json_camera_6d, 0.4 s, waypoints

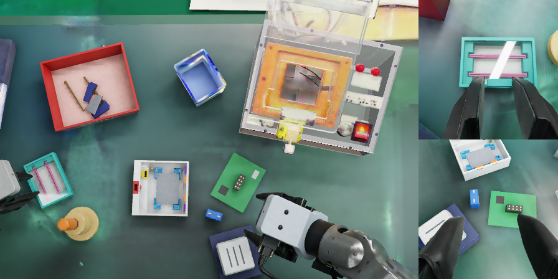R 67 109 761, -70 -18 69, 39 -91 15, 49. L -281 73 821, 57 -16 81, 44 89 -13, 24. Camera 859, 1 -15 -99
{"right": {"position": [0.067, 0.109, 0.761], "rotation": [-0.605, -0.374, -0.703, 0.387, -0.910, 0.150], "gripper": 0.049}, "left": {"position": [-0.281, 0.073, 0.821], "rotation": [0.695, -0.432, -0.574, 0.440, 0.888, -0.134], "gripper": 0.024}}

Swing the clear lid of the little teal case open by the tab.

{"right": {"position": [0.067, 0.109, 0.761], "rotation": [-0.604, -0.374, -0.704, 0.388, -0.909, 0.150], "gripper": 0.048}, "left": {"position": [-0.280, 0.071, 0.817], "rotation": [0.737, -0.446, -0.508, 0.443, 0.886, -0.136], "gripper": 0.012}}
